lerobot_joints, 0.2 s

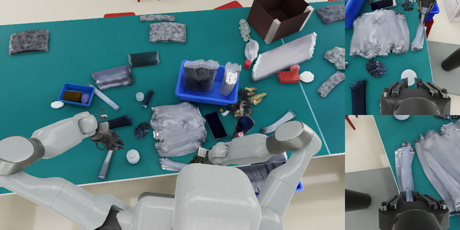R joints 41 63 -121 110 80 -12 -2, 350 -35 33, 3 40 -92, 99 -10 -1, 17. L joints 90 37 -25 -110 -59 1 38, 363 301 200, 7 -42 -91, -99 -17 0, 20. Camera -41 44 1384, 45 3 -89, 10 -100 2
{"right_j1.pos": 41.5, "right_j2.pos": 62.7, "right_j3.pos": -120.5, "right_j4.pos": 109.9, "right_j5.pos": 80.3, "right_j6.pos": -11.8, "right_j7.pos": -1.8, "right_grip.pos": 19, "left_j1.pos": 90.1, "left_j2.pos": 36.8, "left_j3.pos": -24.8, "left_j4.pos": -109.6, "left_j5.pos": -58.7, "left_j6.pos": 1.4, "left_j7.pos": 38.0, "left_grip.pos": 22}

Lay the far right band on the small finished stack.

{"right_j1.pos": 41.2, "right_j2.pos": 62.8, "right_j3.pos": -120.6, "right_j4.pos": 109.7, "right_j5.pos": 80.2, "right_j6.pos": -11.7, "right_j7.pos": -1.6, "right_grip.pos": 0, "left_j1.pos": 90.1, "left_j2.pos": 36.8, "left_j3.pos": -24.8, "left_j4.pos": -109.6, "left_j5.pos": -58.7, "left_j6.pos": 1.4, "left_j7.pos": 38.0, "left_grip.pos": 22}
